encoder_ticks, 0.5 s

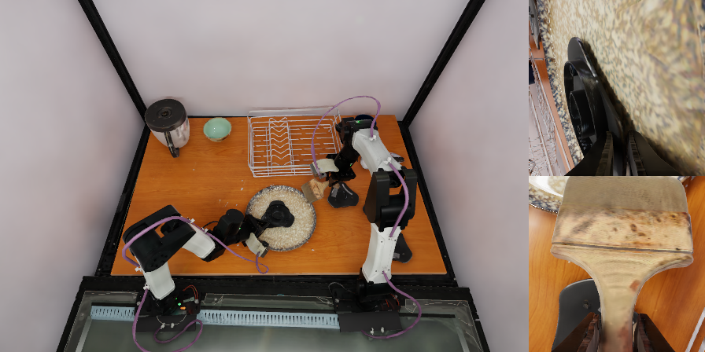R joints 3 117 100 -79 -15 -101, 367 -232 108, -11 26 -96, 96 27 -3, 18. L joints -47 103 24 47 9 95, 247 1 20, 46 -73 -51, -28 43 -86, 8. Camera -155 -12 967, 54 1 -84, -1 -100 -2
2082,3375,3190,1154,1875,893,18,1508,3214,2324,2585,2155,3134,8

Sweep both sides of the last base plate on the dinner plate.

2150,3366,3161,1175,1870,896,0,1508,3213,2327,2585,2156,3134,5
